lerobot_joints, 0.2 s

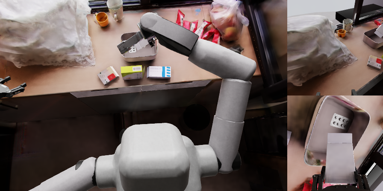R joints 113 13 -108 -71 14 34 72, 570 -36 141, 43 -6 -90, 85 37 38, 59. L joints -72 113 62 -87 -64 31 -67, 365 527 223, 70 -40 -59, -49 -87 1, 70. Camera 75 34 906, 26 -3 -97, -10 -99 0
{"right_j1.pos": 113.2, "right_j2.pos": 13.4, "right_j3.pos": -107.5, "right_j4.pos": -70.9, "right_j5.pos": 13.7, "right_j6.pos": 33.5, "right_j7.pos": 71.8, "right_grip.pos": 83, "left_j1.pos": -72.0, "left_j2.pos": 113.1, "left_j3.pos": 61.9, "left_j4.pos": -87.2, "left_j5.pos": -63.7, "left_j6.pos": 31.0, "left_j7.pos": -66.6, "left_grip.pos": 100}

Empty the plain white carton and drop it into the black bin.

{"right_j1.pos": 115.0, "right_j2.pos": 11.7, "right_j3.pos": -109.6, "right_j4.pos": -71.0, "right_j5.pos": 13.1, "right_j6.pos": 34.2, "right_j7.pos": 72.6, "right_grip.pos": 80, "left_j1.pos": -72.0, "left_j2.pos": 113.1, "left_j3.pos": 61.9, "left_j4.pos": -87.2, "left_j5.pos": -63.7, "left_j6.pos": 31.0, "left_j7.pos": -66.6, "left_grip.pos": 100}
